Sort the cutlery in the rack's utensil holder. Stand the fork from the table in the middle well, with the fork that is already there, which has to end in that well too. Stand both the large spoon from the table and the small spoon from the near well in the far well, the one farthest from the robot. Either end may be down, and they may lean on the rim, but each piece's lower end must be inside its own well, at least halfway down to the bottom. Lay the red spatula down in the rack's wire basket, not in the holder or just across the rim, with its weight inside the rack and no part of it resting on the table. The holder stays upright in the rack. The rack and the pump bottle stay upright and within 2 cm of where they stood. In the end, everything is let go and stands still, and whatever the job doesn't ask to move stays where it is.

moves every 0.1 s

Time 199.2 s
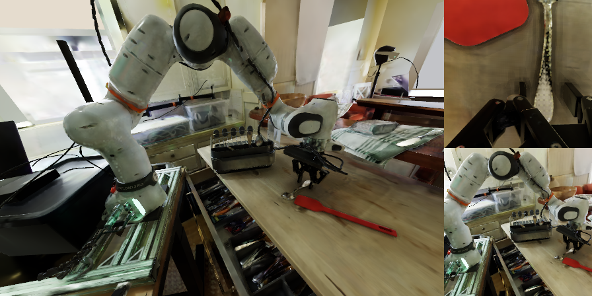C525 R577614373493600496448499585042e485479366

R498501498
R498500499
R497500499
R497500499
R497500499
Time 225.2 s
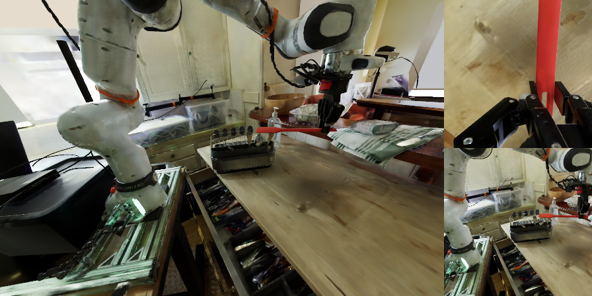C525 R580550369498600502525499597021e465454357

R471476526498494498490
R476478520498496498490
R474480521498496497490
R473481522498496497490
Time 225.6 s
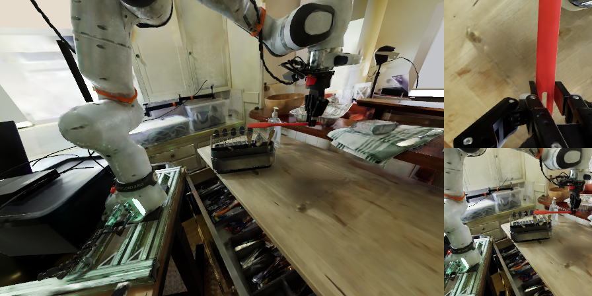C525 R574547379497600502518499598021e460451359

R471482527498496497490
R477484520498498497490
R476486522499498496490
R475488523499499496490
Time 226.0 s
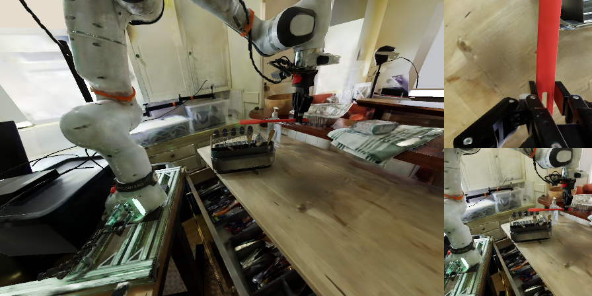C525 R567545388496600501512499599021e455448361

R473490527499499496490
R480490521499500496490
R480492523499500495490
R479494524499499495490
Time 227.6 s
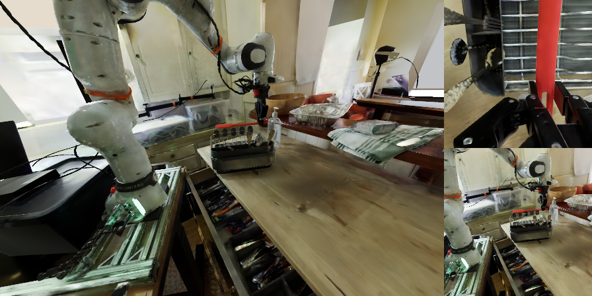C525 R540557425496600500496500600021e446445369

R491525518500500495490
R495520514501500495490
R499524510501501496490
R503524505501502496490
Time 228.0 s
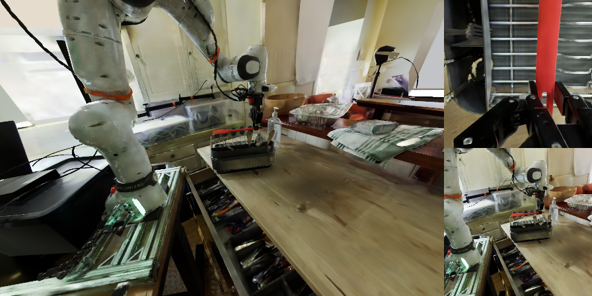C525 R536565430497600500493500600021e448446371

R505525503501502496490
R506523503501502496490
R506518502501503496490
R507513501500503496490
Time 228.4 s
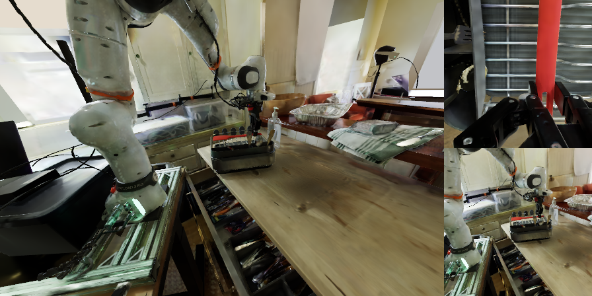C525 R535574431496600500492500600021e451448372

R508509500500503495490
R509506499500503495490
R509505499501503495490
R509504498501503496490
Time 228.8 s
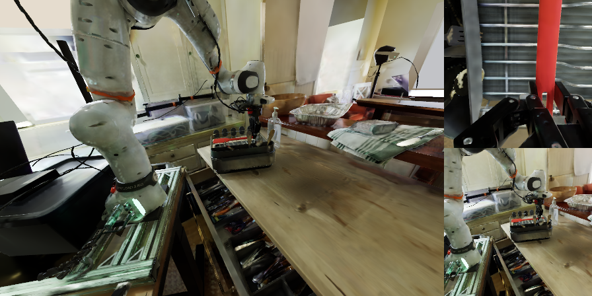C525 R535577431496600500492500600021e453449373

R509504498501503496490
R509503497501503496490
R510501497500503496490
R510498497500503495490
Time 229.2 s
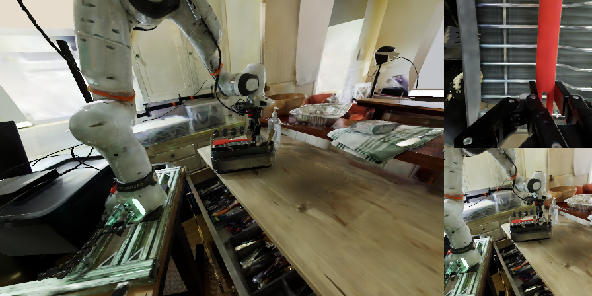C525 R535580431496600500492500600021e454450373

R510496497500503495490
R510495498501503495490
R509495497501503496490
R509495497501503496490
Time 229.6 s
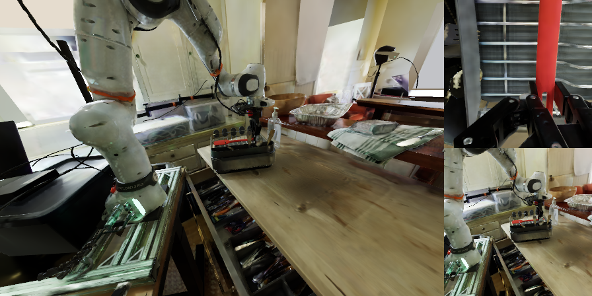C525 R536580431498600500493500600021e455450373

R506495497500503497490
R503496498500502497490
R500496498
R499496498
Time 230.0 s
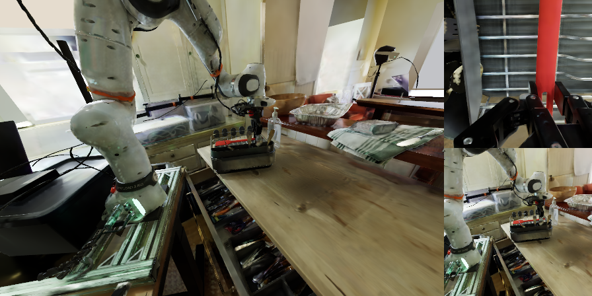C525 R537579431500600500495500600021e454450374

R498496498
R499497498
R499498499
hold
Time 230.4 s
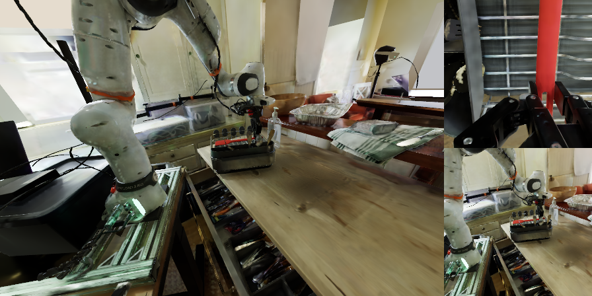C525 R537578431501600500495500600021e453449373

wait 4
R500512500
R500523500
R501534501
R502539502500499501490
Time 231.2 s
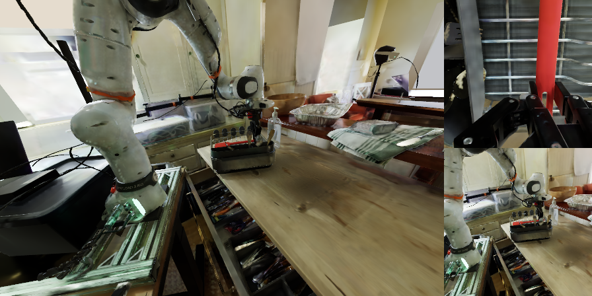C525 R536583430501600500495500600021e455450374

R503539504
R504534504
R505528504
R506523505
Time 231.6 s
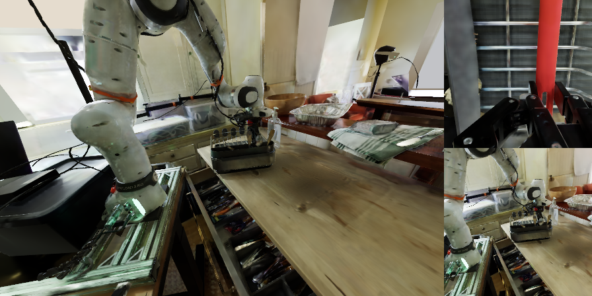C525 R535591429500600500494500600021e459453375

R506517505
R506515505
R506514505
R507515505
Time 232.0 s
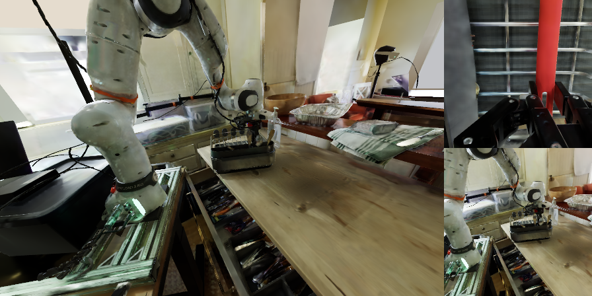C525 R535594429500600500494500600021e461455376

R507516505
R507515504
R507512505
R507509505
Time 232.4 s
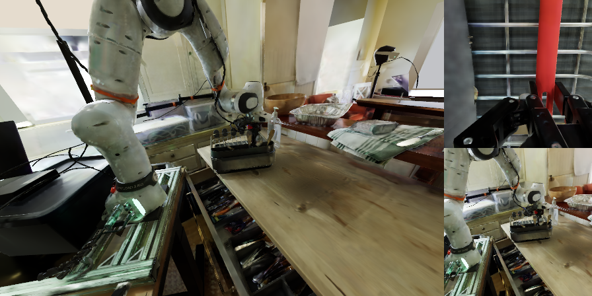C525 R535597429500600500494500600021e462456377

R507507505501500500523
R507506505501500500523
R507506505500500500523
R506506504500500500515
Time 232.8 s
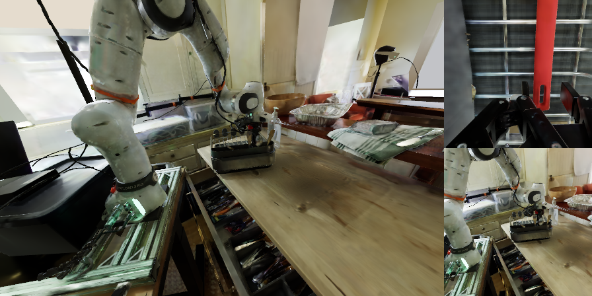C525 R536597430500600500494500600041e462456377

R504506503500500500507
R502504502
R501502500
hold
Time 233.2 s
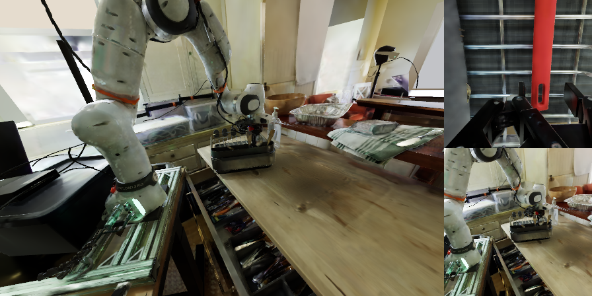C525 R537599431500600500494500600044e464458378

hold
R499498500
R499498500
R499498499
R499498499
R499498499
R499498499
R499498499
R499498499
R499498499
R499498499
R499498499
R498499499
R498500499
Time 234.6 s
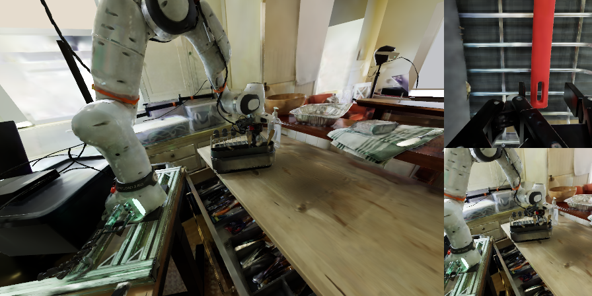C525 R537598431501600500494500600044e464457378

R498500499
R498500499
R498500499
R498500499
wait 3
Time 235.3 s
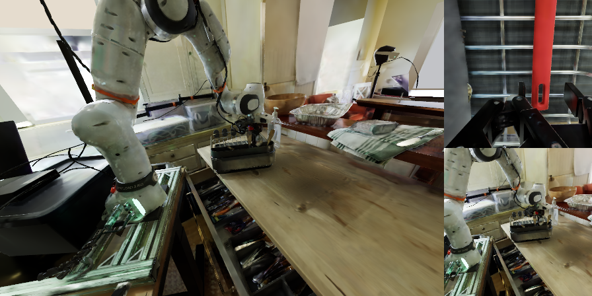C525 R537598431500600500494500600044e463457377

hold
R500488500
R500477500
R500457500
R498442499
